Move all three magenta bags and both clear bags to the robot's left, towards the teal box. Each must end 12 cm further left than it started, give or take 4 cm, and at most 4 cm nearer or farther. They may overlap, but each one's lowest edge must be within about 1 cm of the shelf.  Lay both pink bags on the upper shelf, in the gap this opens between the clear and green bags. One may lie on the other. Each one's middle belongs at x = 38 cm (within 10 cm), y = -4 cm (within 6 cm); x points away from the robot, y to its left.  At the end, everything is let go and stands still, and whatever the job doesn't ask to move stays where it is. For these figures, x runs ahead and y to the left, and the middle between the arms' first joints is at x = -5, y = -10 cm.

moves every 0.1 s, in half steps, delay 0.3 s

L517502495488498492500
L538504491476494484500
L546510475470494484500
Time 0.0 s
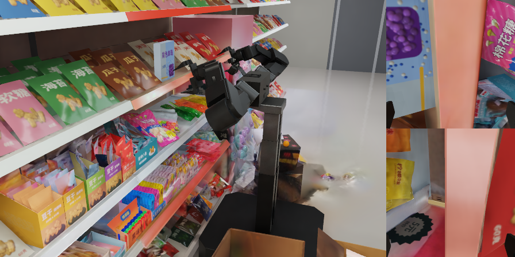C520 R542590781415540535462408512099e641591811 L486586641413536532534593486100e539590552

L551522471474500483500
L538530472487506488485e544520491
L525544466486504491485e545528488
L510550460484498493493
L500560474486502491500
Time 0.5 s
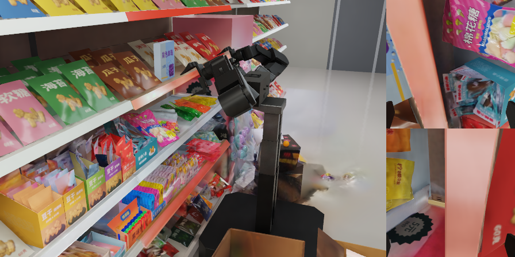C520 R542590781415540535462408512100e641591811 L496591637419554523546583469096e550580552

L481566486489506494500e505518496
L470566488490508497500e507510497
L485556489493504492500
L473544491492502497500
L457548496491502499500
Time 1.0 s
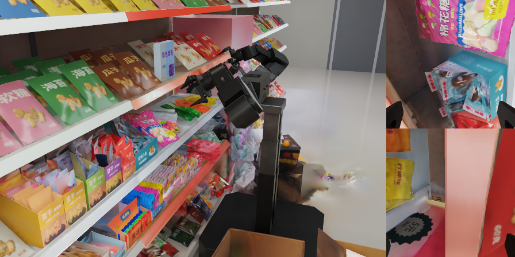C520 R542590781415540535462408512100e641591811 L494603629422559518548577458084e554587550

L464544501
L462544502499504496500
L449544492497502503500
L460542497
L457540496499502498500
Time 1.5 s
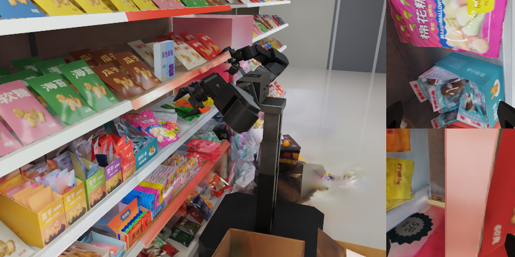C520 R542590781415540535462408512100e641591811 L486615627422561515548573451084e551589550

L445542496498504505500
L455538496500502500500
L464536495498502501500
L457530496496504506500
L463536493498504501500
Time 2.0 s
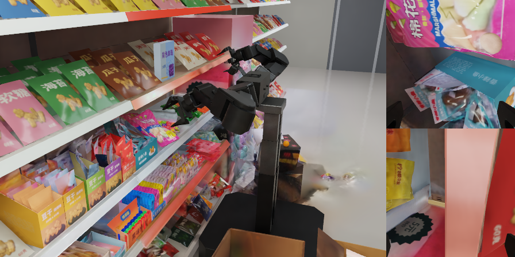C520 R542590781415540535462408512100e641591811 L474625625420557516542574448084e547589551

L474528495
L481526490497500499500
L477520492497502503500
L482522492499502498500
L484518491497502499500
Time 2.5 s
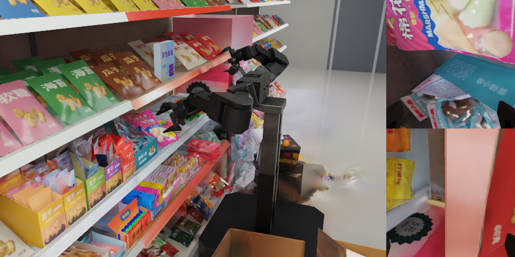C520 R542590781415540535462408512100e641591811 L466630624417553518536575444084e544588551

L484514491498502501500
L486516491
L485518489498500501500
L486514491
L493514492
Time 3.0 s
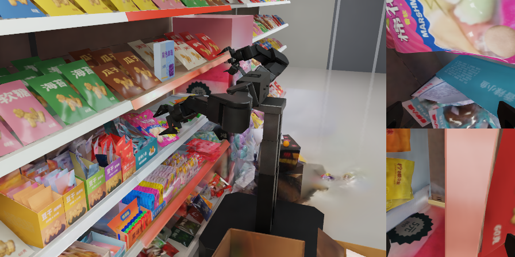C520 R542590781415540535462408512100e641591811 L463633624417551521532575442084e543588552

L496508495
L496506495
L496508495
L496508495
L498504494
hold
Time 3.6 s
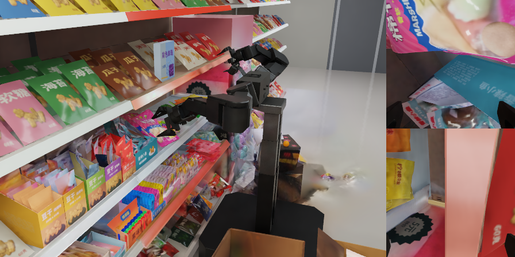C520 R542590781415540535462408512100e641591811 L461634623416551521530575441084e542587552

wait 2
L493522520
L486544540
L494544543500506496500
L494536533
L487532522
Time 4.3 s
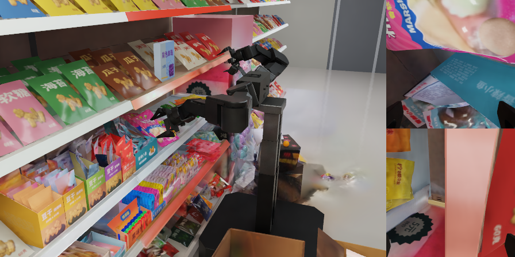C520 R542590781415540535462408512100e641591811 L459636624415550519531575442084e539588552

L480528540499516498500
L474514553501532497500
L464496540503532501500
L462488535501530502500
L475490523503518501500
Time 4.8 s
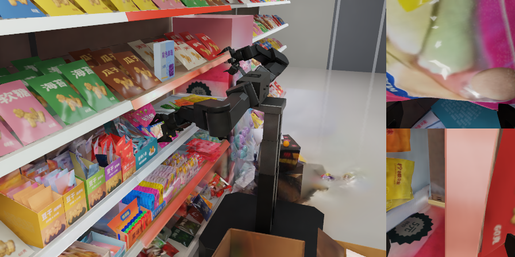C520 R542590781415540535462408512100e641591811 L456645633419552527526574438084e527592555

L477490524503516503500
L481492527501520502500
L479494528503520501500
L485492521503512503500
L490494517503510501500
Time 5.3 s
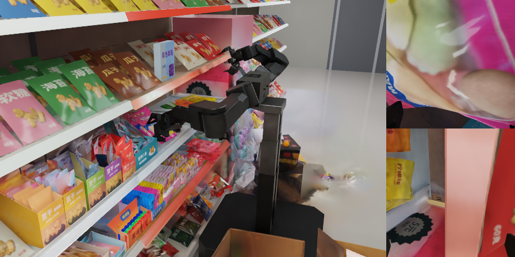C520 R542590781415540535462408512100e641591811 L451646640428553545512574433084e523594556

L493494520503512501500
L489494522501512502500
L491496525501514502500
L491496525503514501500
L493494525503512501500
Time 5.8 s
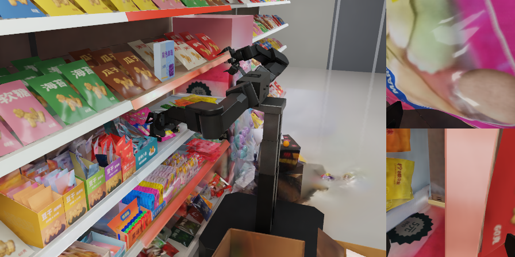C520 R542590781415540535462408512100e641591811 L448646643433552553504574433085e521595557

L497494519503506501500
L500492515
L501492514
L501492514
L501492514
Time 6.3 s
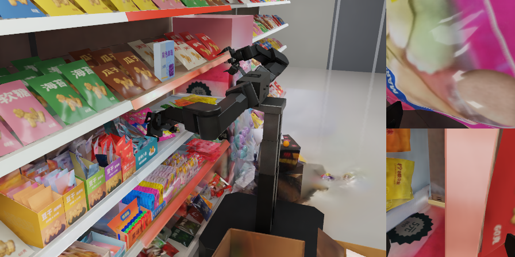C520 R542590781415540535462408512100e641591811 L447646645437552557499574432085e520596558

L501492514
L503494514
L503494512
L519476494
L536460473
L547446455499498503500
L545436445498494505500
L531454475
L514476492
L506488504
L504488505
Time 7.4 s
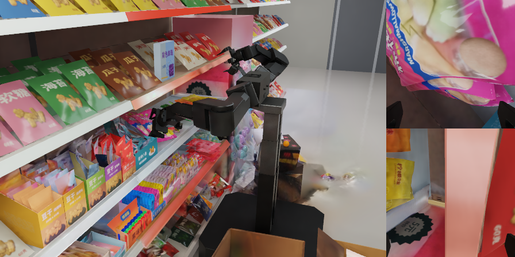C520 R542590781415540535462408512100e641591811 L454639638437553557500573432085e530591554

L504488505
L504488505
L504492505
L503494501
hold
hold
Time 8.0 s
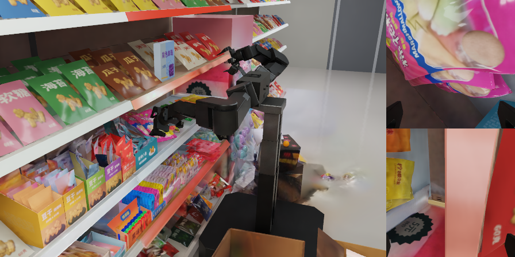C520 R542590781415540535462408512100e641591811 L455637638437552557499573432085e533590553

hold
hold
L504496516505506491495
L508492531509512486495
L496490521529486469500
L489496504546458449500
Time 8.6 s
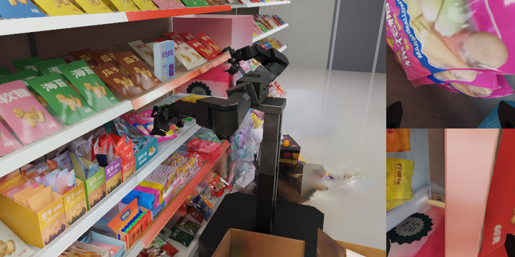C520 R542590781415540535462408512100e641591811 L456637638438553558500574432084e533590553

L480496487545450452500
L480496487548448448500
L481502484546450447500
L483508483545450445500
L484512483544448444500
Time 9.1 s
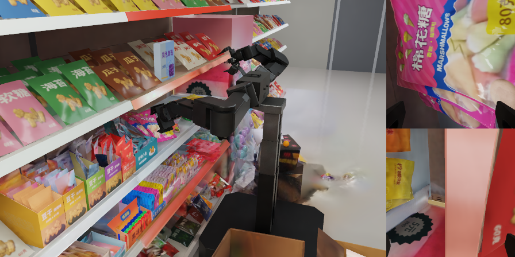C520 R542590781415540535462408512100e641591811 L459635644445554564545584468080e531591554

L490524480543450442500
L492524480543450442500
L496524480543450440500
L498524490526474457500
L501522497513500473500
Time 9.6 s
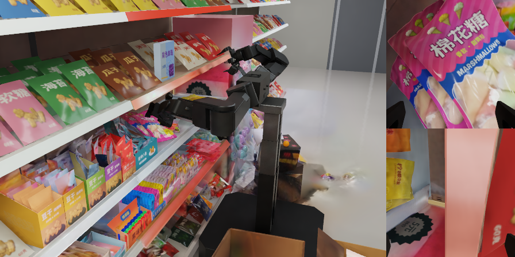C520 R542590781415540535462408512100e641591811 L456632644444551565581549532080e531591554

L488518498513504478500
L471516492513498480500
L472516500513498478500
L474516504510500477500
L473514507510500477500
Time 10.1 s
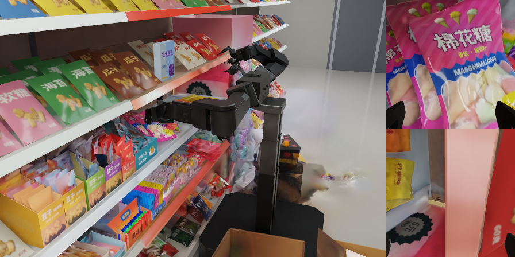C520 R542590781415540535462408512100e641591811 L456633645453552571586510550080e529592554

L471512507510500477500
L471510509507502475500
L468506511506502476500
L461500516506502476500
L457496517506502478500
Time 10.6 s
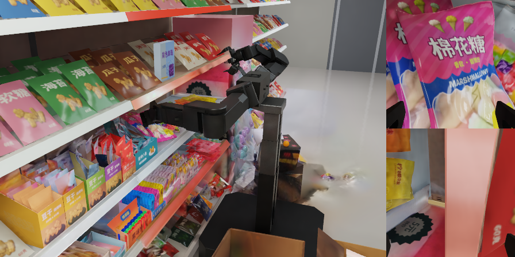C520 R542590781415540535462408512100e641591811 L454635648467553578588488546080e523595557

L454496519504502479500
L455500516502502478500
L460498514500500485500
L464498508500498489500
L472498505500498489500
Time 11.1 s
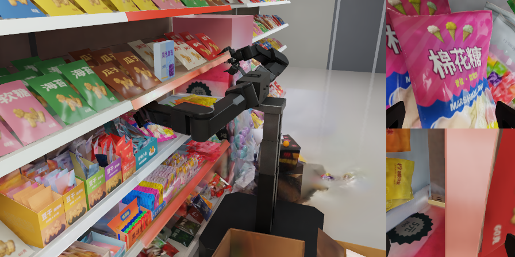C520 R542590781415540535462408512100e641591811 L449635654484556581585465540080e512599562

L472500505499496492500
L475500508501498491500
L477498507501498491500e482518514
L474500506499498492500e480518514
L481506506501498491500
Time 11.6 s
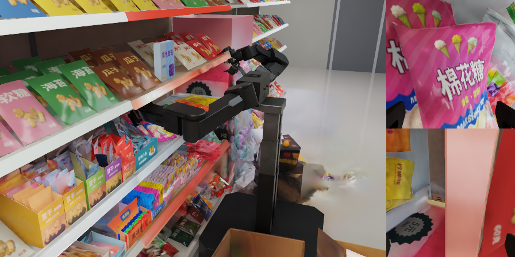C520 R542590781415540535462408512100e641591811 L445634658492557582582457538080e505602566

L484514498500496494500
L490512496
L491512493
L491512495
L491512493
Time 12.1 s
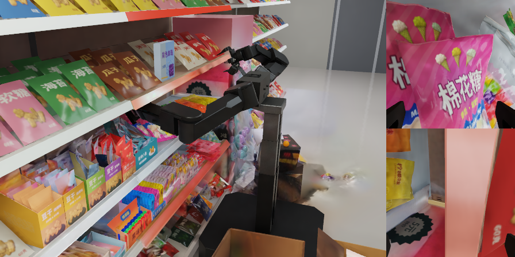C520 R542590781415540535462408512100e641591811 L442632660495557582580453537080e502604568

L491512495
L494512496
L497510499
L499508498
L500506500
L500504500
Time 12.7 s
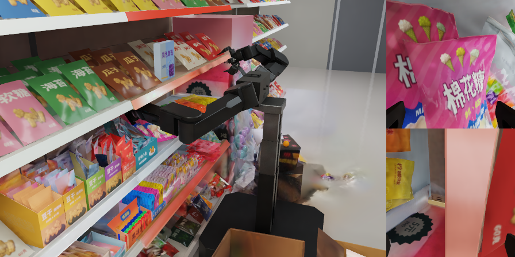C520 R542590781415540535462408512100e641591811 L441632659494557582580453538080e502604568

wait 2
L507510523500502496505
L514518546503504490505
L522518556504508490500
L528520553504510490500
L532526552502510488500
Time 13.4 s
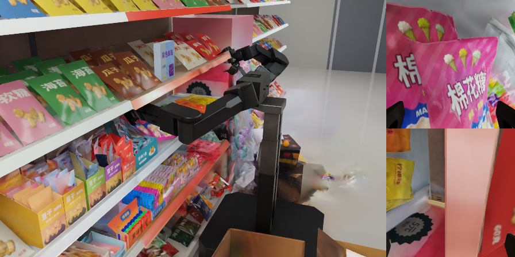C520 R542590781415540535462408512100e641591811 L440633661494557582578452539083e501605569

L534528553502510488500
L538528541501510491479
L539528521498508490479e499520503
L532524504498506490468e507516495
L527512502501504493480
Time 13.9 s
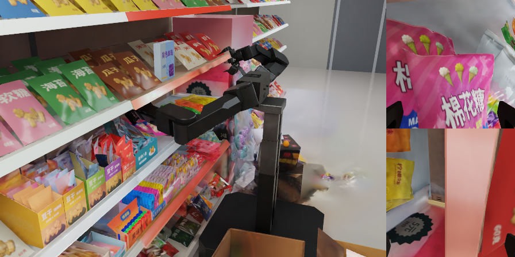C520 R542590781415540535462408512100e641591811 L441634670497553585576446536079e497607573

L524508501500504496469
L523500497501502497480
L520498496503502497468
L521502494501502497475
L519506493499500498479
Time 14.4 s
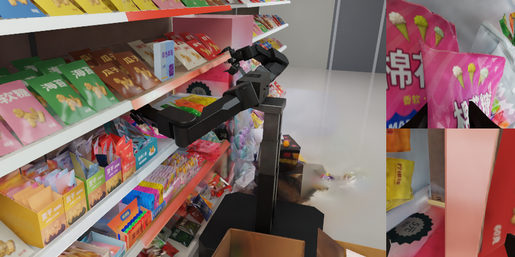C520 R542590781415540535462408512100e641591811 L445638671502553585573441535029e497610573

L522506491500500496479
L520488492503502497479e513508488
L516468496506504498490e512508491
L513454501508504499490
L508442503510502503482
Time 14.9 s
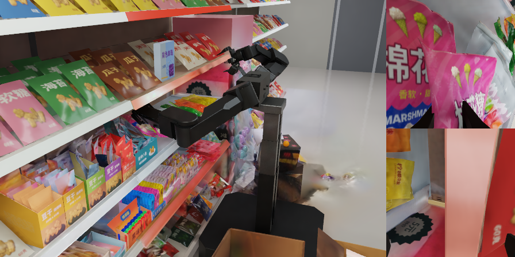C520 R542590781415540535462408512100e641591811 L446637670501550587571438534021e498609571

L508454503509502505484
L504466500505502507485
L506478498501500504486
L504478499501500504486
L506478500502502506486
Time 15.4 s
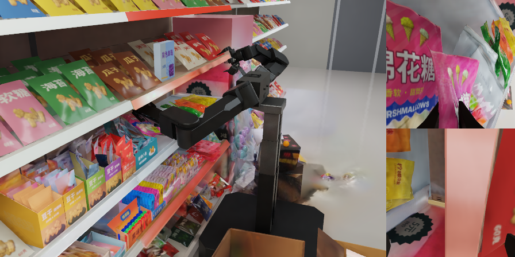C520 R542590781415540535462408512100e641591811 L448632670504546589569435531014e499610571

L506476500502502506490
L504482500
L503488501
L503496501
hold
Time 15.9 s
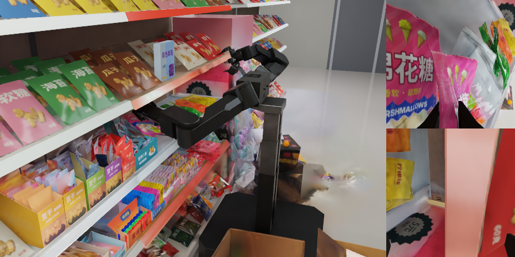C520 R542590781415540535462408512100e641591811 L448630669503546589570435531014e500610570

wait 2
L503492514507490495490
L506486526515478490490
L521490537513478488490
L526498543510480487490
L534498547510480487490e499526503
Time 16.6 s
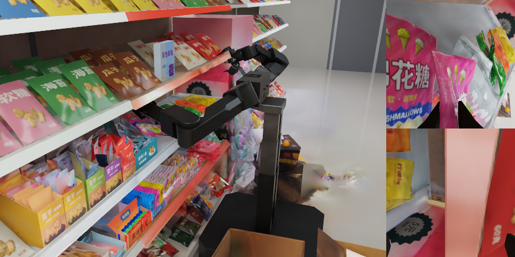C520 R542590781415540535462408512100e641591811 L447627671498541591567433532014e500610570

L535496544508480488490e496532506
L542498546511482485490
L541500544512482482490
L541508537512482480490
L544506545518482480490
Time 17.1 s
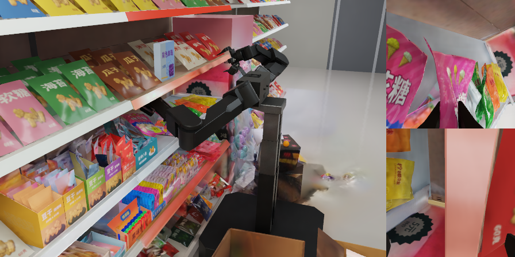C520 R542590781415540535462408512100e641591811 L450624679477534591549423541014e502614569

L540506546520482486490
L532508541522482489490
L526524533517482489490e508612564
L521526526514486492490e515600559
L519522520512488497490
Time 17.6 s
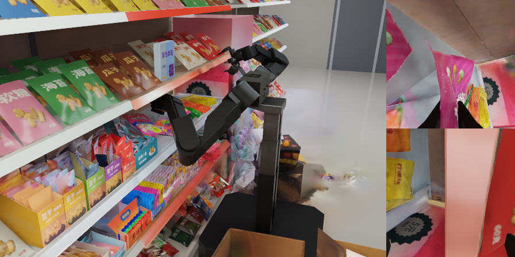C520 R542590781415540535462408512100e641591811 L456625687462528588527412540013e500636578

L511516511507492497490
L507518506e516546528
L501518504503498497490e517550532
L508522510507500491490
L507524506503500492490
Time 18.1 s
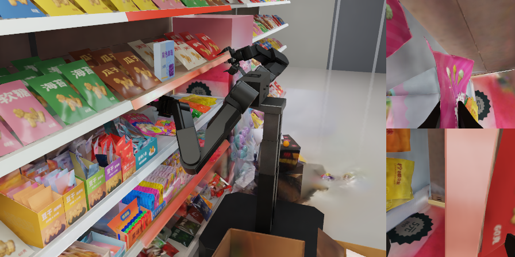C520 R542590781415540535462408512100e641591811 L459629690453522585520408535013e502654588

L501524502
L501522504e520544533
L501518504e515540533
L506506510507500495490
L506510504
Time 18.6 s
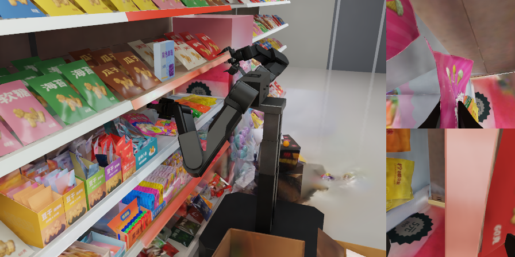C520 R542590781415540535462408512100e641591811 L459632690453522585517408534013e505660591

L503510501
L503510501
L501508502
L501504502
hold
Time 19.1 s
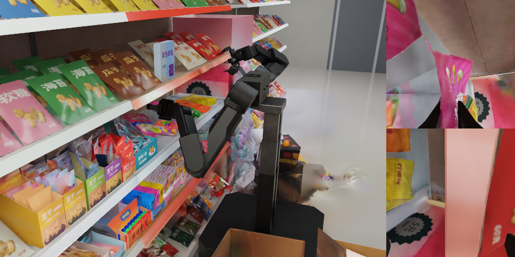C520 R542590781415540535462408512100e641591811 L459633691453522586516407532013e506665595

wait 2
L489510504502500499490
L478516509
L472526505502498495490
L479528506504500494490e515526522
L487522505502498495520e513526523
L493516505501498493520
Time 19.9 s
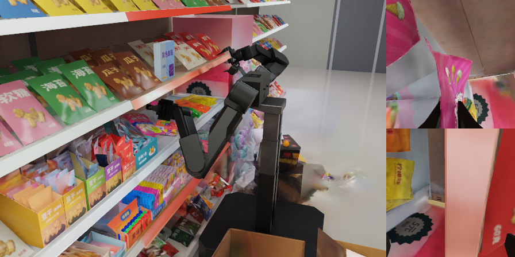C520 R542590781415540535462408512100e641591811 L457633692452519586517406530013e507666596

L492506497499498498516
L492504497
L492506497
L492506497
L492504497
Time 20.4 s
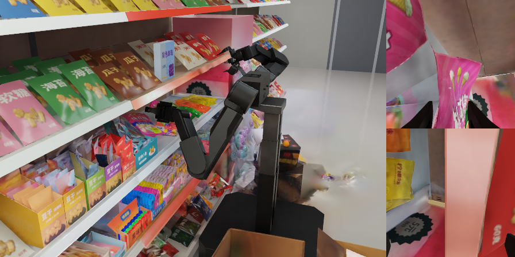C520 R542590781415540535462408512100e641591811 L457636694453518587517406529031e509669598

L497502493499500498515
L501498491499500498515
L508494477500500500517
L518490469501500502510
L530484451497500499520e527504476
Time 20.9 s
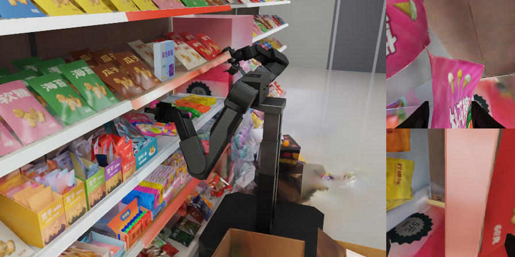C520 R542590781415540535462408512100e641591811 L456637693453519586516406529041e509669598

L540472445495502498516e525500477
L526468464500500504509
L524482458498500501500
L529498443494500491500
L522494442494496496500e532502477
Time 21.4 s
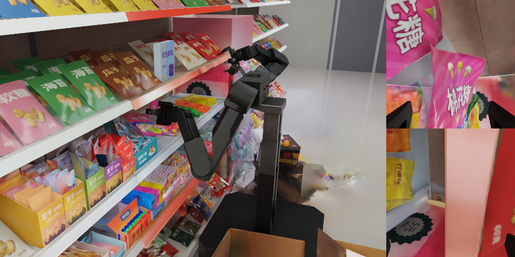C520 R542590781415540535462408512100e641591811 L459635683453523585511406532068e514669593

L517494446495498498500e530506484
L516500442498498494500
L512504454498496494500
L501510454496496495500
L498514458496500495500
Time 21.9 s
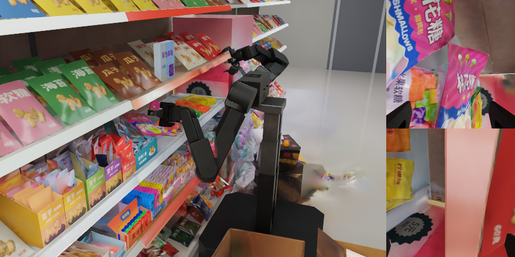C520 R542590781415540535462408512100e641591811 L464635670454530584505407536069e519667586

L495522455494498491500e529498480
L484520465497498493500e517504495
L476514477
L481522484
L483520485500496496500
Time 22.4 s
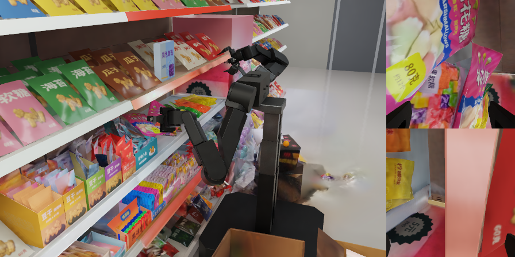C520 R542590781415540535462408512100e641591811 L464639659455537582499409541069e527666580

L486514486
L487510488499498498500
L487512488
L487514488499498496500
L488514487
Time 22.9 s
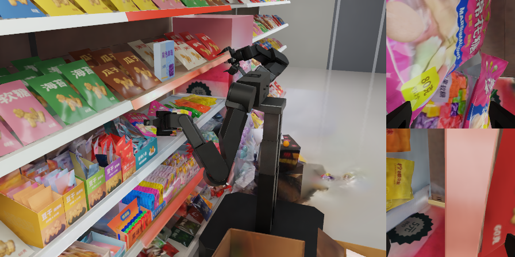C520 R542590781415540535462408512100e641591811 L461642656456537581497409540069e529666579

L490510491
L493506494
L496504495
L497504497
L497504497
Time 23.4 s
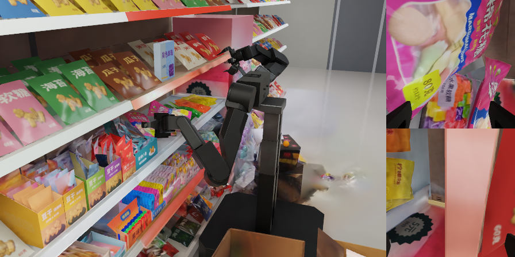C520 R542590781415540535462408512100e641591811 L459644654456538581496409540069e530666578

L497504497
L497504497
L499502496
L499502498
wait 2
L506498489
L512494482
L513492480
L511486489
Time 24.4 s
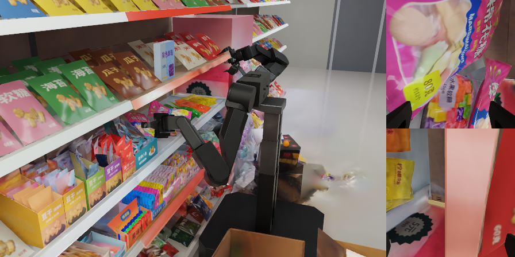C520 R542590781415540535462408512100e641591811 L459644654456538581496409541069e530665578

L513490495
L514496497
L516500496
L516498496
L514496497
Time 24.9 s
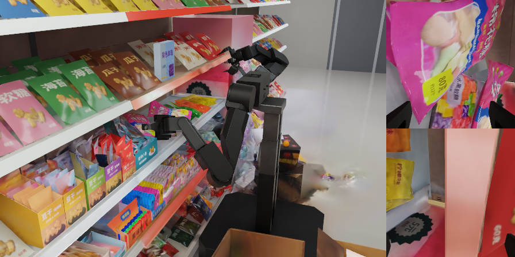C520 R542590781415540535462408512100e641591811 L459645649454540580494409542069e533665576

L512494502
L509492505
L507490508
L507490508
L507490508
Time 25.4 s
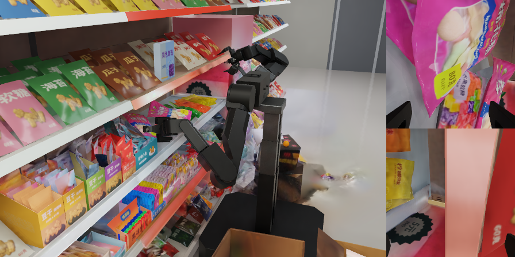C520 R542590781415540535462408512100e641591811 L461647647455540580493410542069e537665575

L507490508
L507490506
L506492504
L504494505
L501496504
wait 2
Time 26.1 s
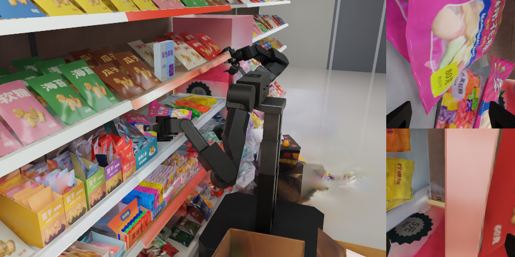C520 R542590781415540535462408512100e641591811 L461646647455540580495409542069e537665575

hold
L495502504498500505516
L491506506495498509516
L489510504493498509509
L492512507494500507500
L490516506493500505500
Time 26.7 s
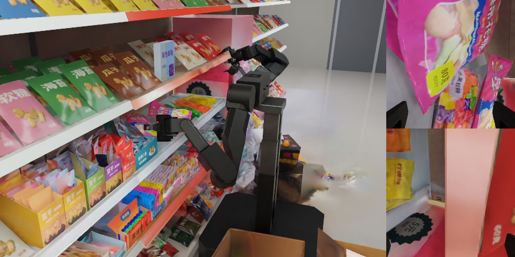C520 R542590781415540535462408512100e641591811 L461645647454538580498409542079e537665575

L487516505492500507500
L486518503492498507500
L487520501493496503500
L488520503
L488516507
